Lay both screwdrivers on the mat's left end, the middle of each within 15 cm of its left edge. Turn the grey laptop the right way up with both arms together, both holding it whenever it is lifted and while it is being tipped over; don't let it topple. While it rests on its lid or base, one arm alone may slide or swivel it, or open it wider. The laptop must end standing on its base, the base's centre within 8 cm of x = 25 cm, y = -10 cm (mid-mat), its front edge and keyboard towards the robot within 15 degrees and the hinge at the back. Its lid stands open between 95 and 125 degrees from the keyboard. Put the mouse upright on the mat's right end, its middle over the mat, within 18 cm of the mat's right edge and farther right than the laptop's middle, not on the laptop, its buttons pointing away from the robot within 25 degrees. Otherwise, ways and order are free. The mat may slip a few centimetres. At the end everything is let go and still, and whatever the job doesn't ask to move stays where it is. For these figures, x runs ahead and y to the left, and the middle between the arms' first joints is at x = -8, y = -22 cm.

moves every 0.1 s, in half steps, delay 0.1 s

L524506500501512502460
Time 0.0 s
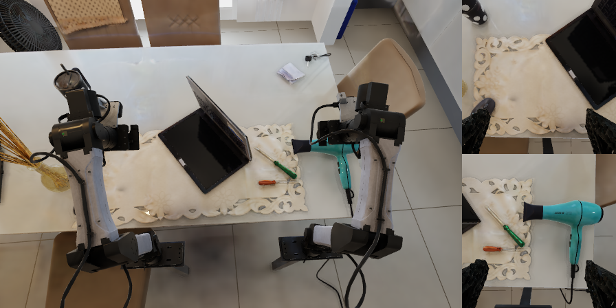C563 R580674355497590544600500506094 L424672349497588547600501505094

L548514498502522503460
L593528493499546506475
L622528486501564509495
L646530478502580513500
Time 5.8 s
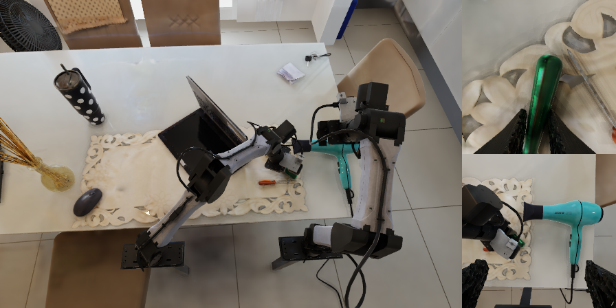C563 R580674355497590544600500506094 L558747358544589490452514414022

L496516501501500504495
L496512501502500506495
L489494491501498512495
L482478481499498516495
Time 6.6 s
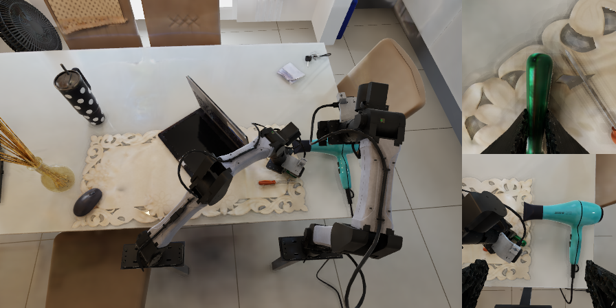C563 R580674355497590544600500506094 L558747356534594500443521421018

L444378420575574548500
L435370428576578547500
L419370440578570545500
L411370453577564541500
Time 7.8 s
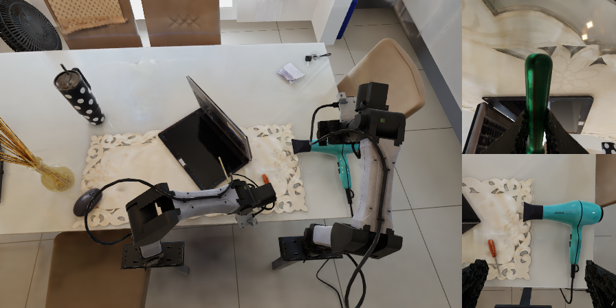C563 R580674355497590544600500506094 L499732329487588545416514448018

L346454552517398459500
L357458551517396459500
L371462549516396457500
L377468544516398457500
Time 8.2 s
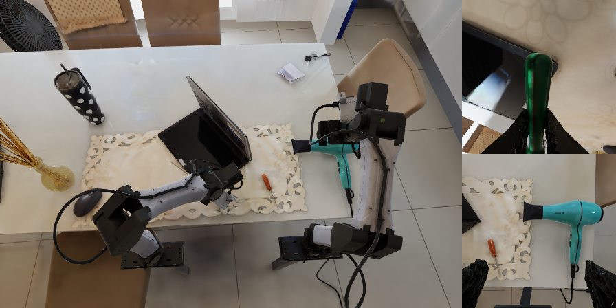C563 R580674355497590544600500506094 L473731338476588540458528414018

L383470545518398456500
L386472546521400456500
L389472551525400456500
L389472554528400456500
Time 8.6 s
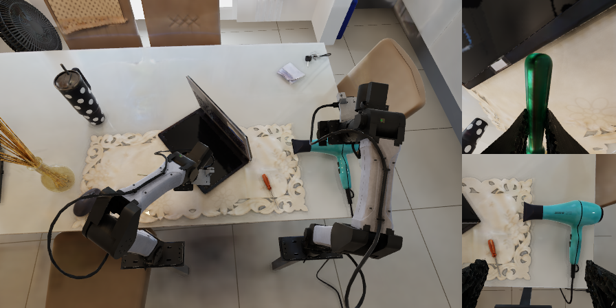C563 R580674355497590544600500506094 L452733346470591529515534407018

L388472559532400458500
L388472566533402460500
L381474578537402459500
L377470593543404460500
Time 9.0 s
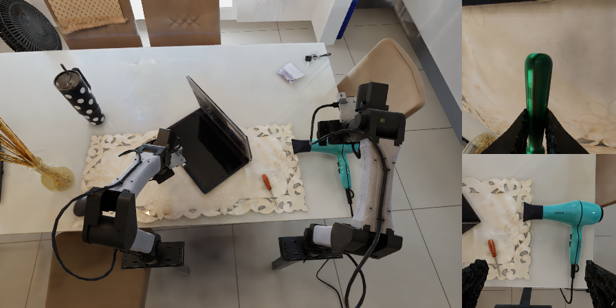C563 R580674355497590544600500506094 L430735352470593520566535434018

L365466604550406463500
L360464610551410464500
L355466611553416468500
L351466612555422471500
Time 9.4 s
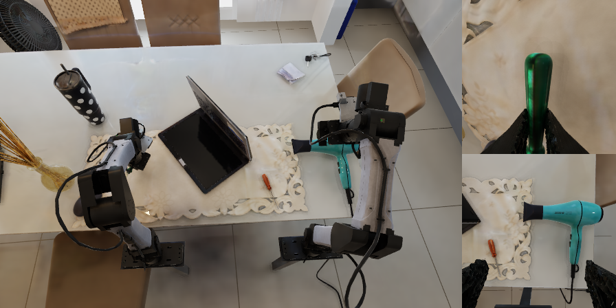C563 R580674355497590544600500506094 L405739364474595519594530482018

L362468603552434476500
L369466599551444482500
L395468588545458488500
L413468578541468496500
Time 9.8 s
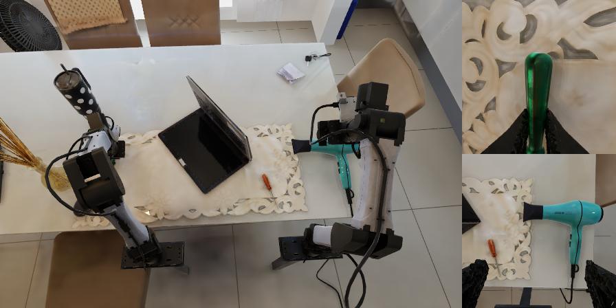C563 R580674355497590544600500506094 L384744374476594525596520519018

L448476561532482500500
L470482551527492503500
L484488536521496502500
L493500525514498500500
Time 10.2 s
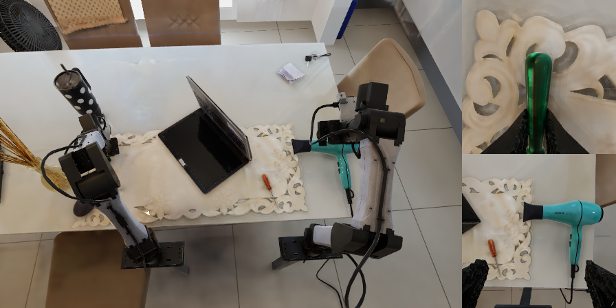C563 R580674355497590544600500506094 L378747379474592530594518528018

L498498514510500498500
L500498510508500497500
L502498506507500495500
L502498506507500495500
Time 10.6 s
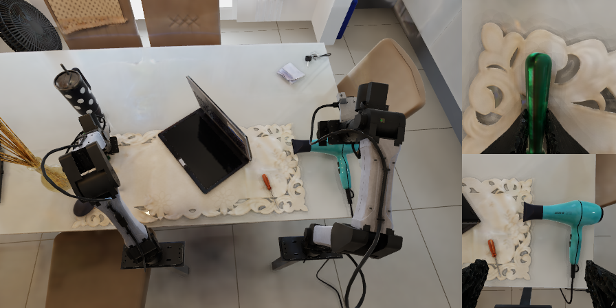C563 R580674355497590544600500506094 L378747380472591532594518529018

L503498505504500495500
L502498503504500495500
L502498503504500495500
L502498503504500495500
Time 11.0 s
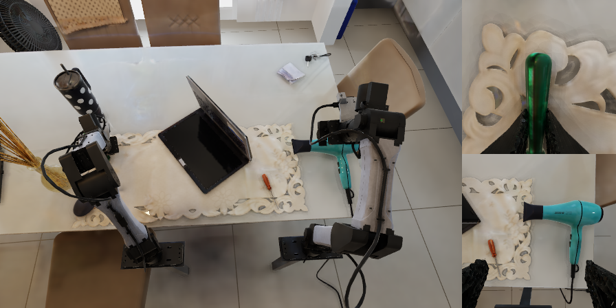C563 R580674355497590544600500506094 L378747380473590533594518529018

L502498503
L502498503
L502498503
L502498503
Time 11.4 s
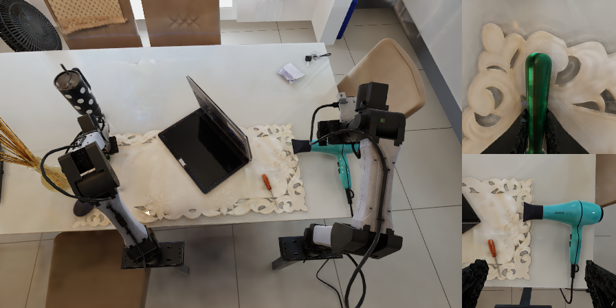C563 R580674355497590544600500506094 L378747380474591534594516530018

L502498503
L502496503500502500532
L502496503500502500532
L520486483492504496519
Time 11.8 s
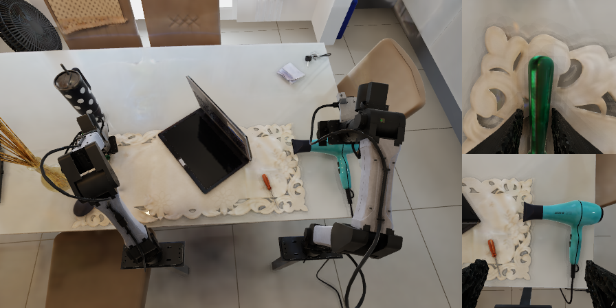C563 R580674355497590544600500506094 L376747381473590535594516531048

L541476464483508490500
L550448450482536488500
L557420435480564489500
L545408393484580494500
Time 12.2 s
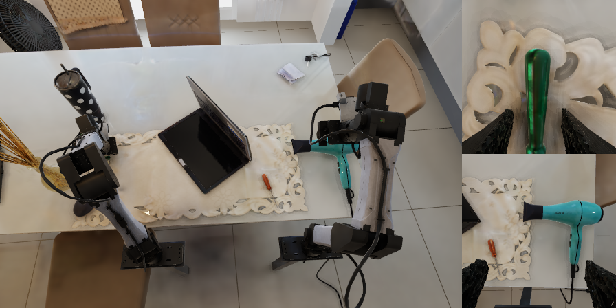C563 R580674355497590544600500506094 L382747377483594531597511520049

L521402363493584497500
L507414329499580496500
L510430322501580494500
L511442334506574491500
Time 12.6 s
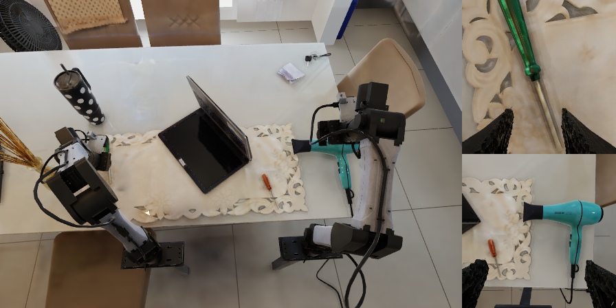C563 R580674355497590544600500506094 L381738354499595532599505488049

L510446347509568489500
L498446375514558488500
L494446394515552487500
L484446425520550491500
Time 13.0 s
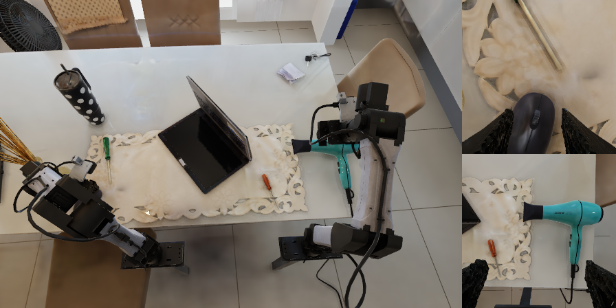C563 R580674355497590544600500506094 L377735331514593535594498467049

L473452443524548493500
L476482456520540491500
L482500464516532491500
L500494478511524495500
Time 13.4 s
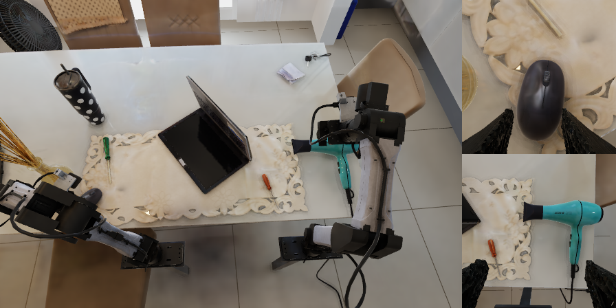C563 R580674355497590544600500506094 L368736324523588541588498453049

L510480490508516497500
L514464495506512501500
L512464496503508500500
L513464494502506499500
